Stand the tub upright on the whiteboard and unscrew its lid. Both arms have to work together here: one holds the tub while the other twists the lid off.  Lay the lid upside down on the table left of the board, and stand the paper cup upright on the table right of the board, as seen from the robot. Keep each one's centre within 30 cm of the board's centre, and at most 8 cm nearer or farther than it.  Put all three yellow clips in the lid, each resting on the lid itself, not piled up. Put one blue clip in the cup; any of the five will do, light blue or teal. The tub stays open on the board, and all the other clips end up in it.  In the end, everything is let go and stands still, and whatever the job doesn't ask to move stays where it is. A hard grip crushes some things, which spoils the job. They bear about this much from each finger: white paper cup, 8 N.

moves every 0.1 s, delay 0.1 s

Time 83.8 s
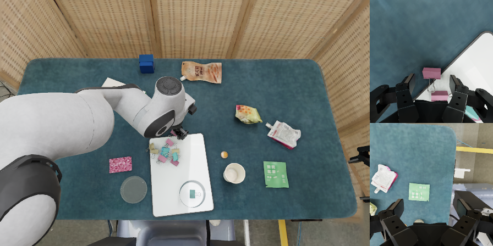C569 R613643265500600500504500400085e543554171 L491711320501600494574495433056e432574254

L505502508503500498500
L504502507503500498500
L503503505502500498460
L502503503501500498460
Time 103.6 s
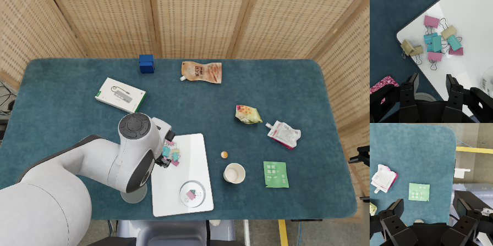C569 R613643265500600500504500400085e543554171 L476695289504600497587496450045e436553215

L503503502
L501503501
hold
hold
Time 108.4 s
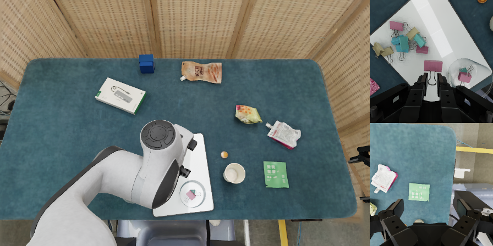C569 R613643265500600500504500400085e543554171 L498684273506600497583494444016e445553195

L531498445503499506490
L516500465502498505490
L502511484501498503490
L494521495500498502490
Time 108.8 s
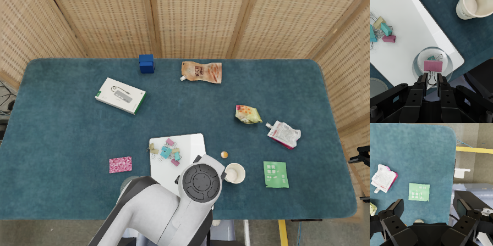C569 R613643265500600500504500400085e543554171 L509683259501600500582499443016e448555183

L492537499
L493548501
L495548500
L500541497496499498490
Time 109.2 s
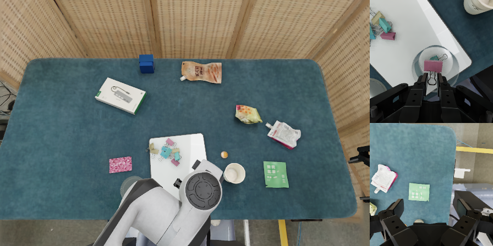C569 R613643265500600500504500400085e543554171 L506694259496600503583505444016e450555190

L505524497496499496490
L505512498497499496490e498500525
L502505500
L500503500
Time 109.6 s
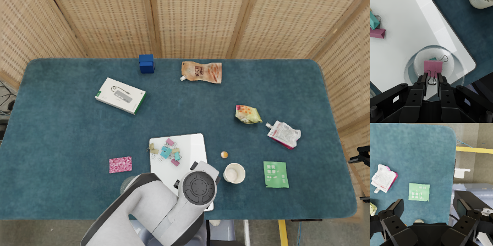C569 R613643265500600500504500400085e543554171 L508700258501600499583499445016e450554202

L498503500
L497503500
L496503500
L495503501
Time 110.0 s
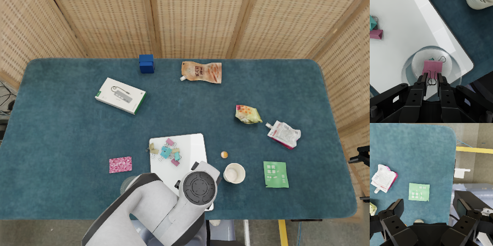C569 R613643265500600500504500400085e543554171 L508700258501600499583499445016e450554203

L496502501
L496502500
L497502500
L498502499
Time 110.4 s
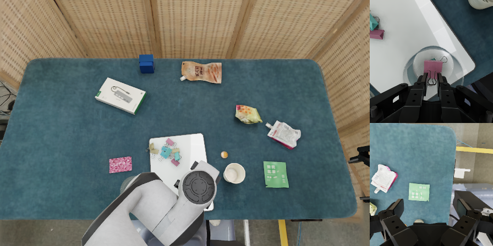C569 R613643265500600500504500400085e543554171 L507700258500600499583499444016e450554203

L498501499
hold
hold
hold
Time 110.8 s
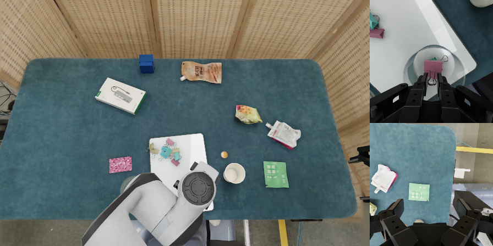C569 R613643265500600500504500400085e543554171 L507700258500600500583500444016e450554203

hold
hold
L501499500500500500514
L501499500
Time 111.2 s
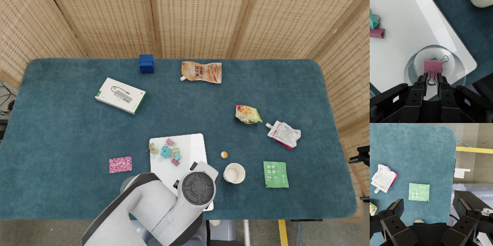C569 R613643265500600500504500400085e543554171 L507700258500600500583500444016e450554203

L501486500
L501473500500500500495
L499455501499504501490e493499442
L498439502497508502494e493502425
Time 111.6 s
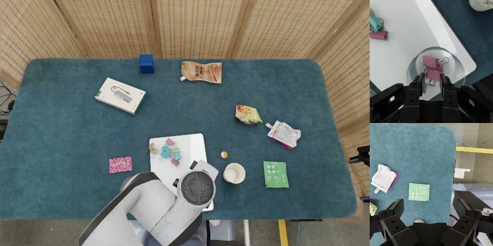C569 R613643265500600500504500400085e543554171 L506698259500600500584500445019e448554200

L497441513497521504500e495501444
L498446525497534505500e495500468
L495461536496547508500
L487481542494556512500
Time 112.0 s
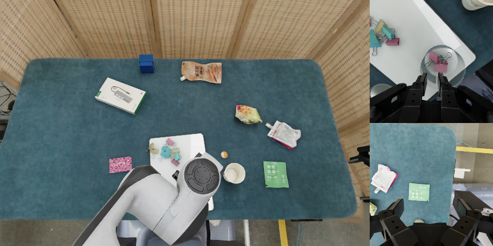C569 R613643265500600500504500400085e543554171 L504684265493600501566505425019e446553193

L483493547493563515526
L483499551491566516526
L488501550492565515522
L491501548494563514513
